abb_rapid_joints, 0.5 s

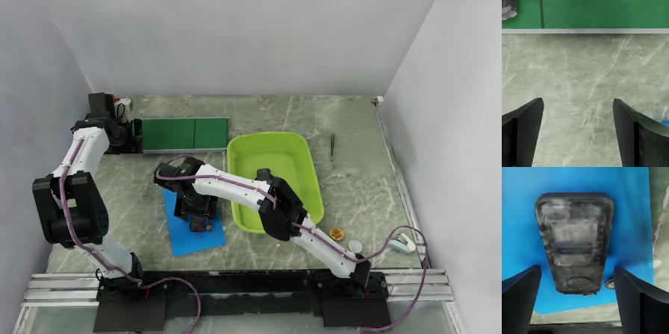R joints 65 146 134 -76 8 70, 203 141 30, 16 -2 -99, -9 -100 1, 68. L joints 9 96 74 -36 4 6, 394 360 125, 55 2 -84, 3 -100 0, 67. Camera -184 8 942, 53 -3 -85, -2 -100 2
T_ROB_R: MoveAbsJ [64.7,145.7,134.1,-75.7,8.3,69.7], vmax, fine, tool0;
T_ROB_R: g_MoveTo 68.1;
T_ROB_L: MoveAbsJ [8.6,96.2,74.1,-36.1,3.6,6.1], vmax, fine, tool0;
T_ROB_L: g_MoveTo 66.9;

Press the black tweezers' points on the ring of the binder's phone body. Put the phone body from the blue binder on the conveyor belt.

T_ROB_R: MoveAbsJ [61.6,137.1,143.0,-86.9,17.5,65.3], vmax, fine, tool0;
T_ROB_R: g_MoveTo 68.2;
T_ROB_L: g_MoveTo 67.9;
